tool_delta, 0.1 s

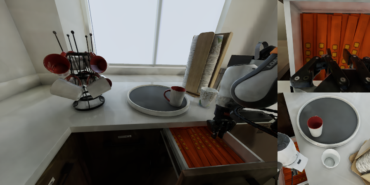R 411 382 330, 1 99 -13, -100 0 -9, 31. Camera 336, 1 42 91, 100 -3 0

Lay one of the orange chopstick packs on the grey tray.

R498501502500500500501
